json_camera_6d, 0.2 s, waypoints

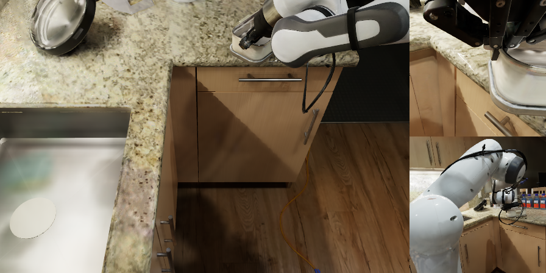R 112 -262 938, -36 17 92, 65 -66 38, 5. Camera 624, 0 -63 -78
{"arm": {"position": [0.112, -0.262, 0.938], "rotation": [-0.672, -0.729, -0.131, 0.646, -0.663, 0.377], "gripper": 0.005}}

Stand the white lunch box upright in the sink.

{"arm": {"position": [0.112, -0.261, 0.938], "rotation": [-0.672, -0.729, -0.130, 0.646, -0.663, 0.378], "gripper": 0.000}}
